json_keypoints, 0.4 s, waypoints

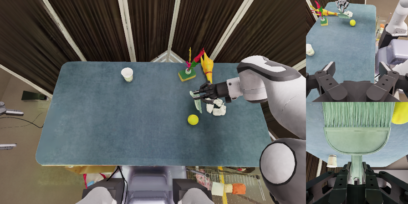R 538 -257 166, 1 83 -56, -100 2 0, 21. L 292 378 439, 10 -71 -70, -99 -14 0, 85. Camera 224 -16 849, 37 -1 -93, 1 -100 1
{"right": {"points": [536.7, -356.6, 232.8, 558.5, -257.6, 165.5, 518.0, -256.9, 165.6]}, "left": {"points": [280.2, 462.9, 522.8, 240.4, 370.2, 439.3, 344.3, 385.0, 439.2]}}

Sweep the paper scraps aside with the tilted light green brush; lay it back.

{"right": {"points": [537.1, -339.7, 328.6, 544.5, -240.0, 261.5, 524.5, -240.5, 261.6]}, "left": {"points": [280.0, 463.2, 522.6, 240.3, 370.3, 439.2, 344.2, 385.3, 439.1]}}
